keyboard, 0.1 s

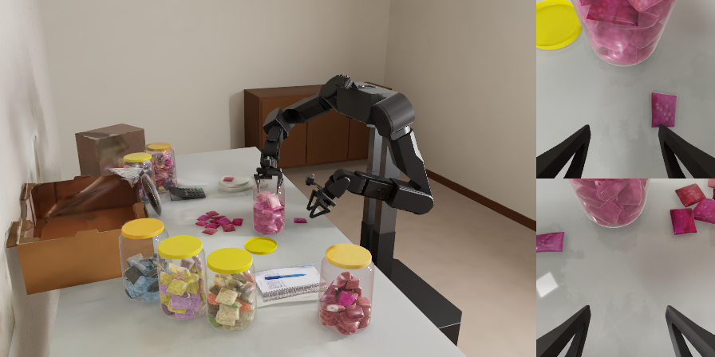R 0 730 1850, -7 77 -63, -99 1 12, 73. L 161 739 1665, -66 75 -4, -7 -1 100, 66. Camera 809, 0 34 94, 100 0 0

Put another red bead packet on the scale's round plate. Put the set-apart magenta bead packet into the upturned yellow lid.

R> a27 r1 s2 k1 e2 z2 L> a2 f3 w10 k1 e1 l1
